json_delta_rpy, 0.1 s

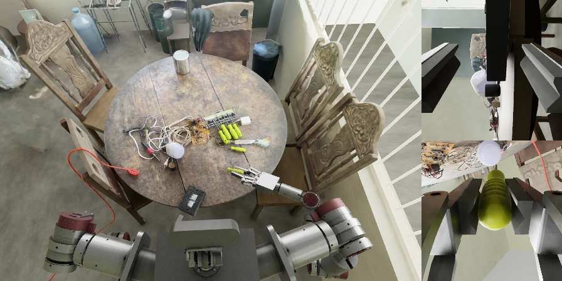R 358 -147 173, 52 82 -24, -78 57 26, 21. L 186 129 18, 88 -47 0, 0 -1 -100, 54. Camera -112 -18 1276, 51 -1 -86, -5 -100 -1

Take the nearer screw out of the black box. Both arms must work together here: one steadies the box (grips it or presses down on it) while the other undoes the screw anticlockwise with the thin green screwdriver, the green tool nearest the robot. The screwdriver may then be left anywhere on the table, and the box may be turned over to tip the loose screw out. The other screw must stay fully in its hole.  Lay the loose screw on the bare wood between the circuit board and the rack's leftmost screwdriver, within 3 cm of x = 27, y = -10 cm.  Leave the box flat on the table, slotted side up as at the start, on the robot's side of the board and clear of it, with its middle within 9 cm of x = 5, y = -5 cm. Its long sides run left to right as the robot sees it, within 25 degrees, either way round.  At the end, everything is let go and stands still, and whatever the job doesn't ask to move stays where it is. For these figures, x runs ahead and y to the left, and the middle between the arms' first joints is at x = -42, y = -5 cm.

{"right": {"grip": 0.00}}
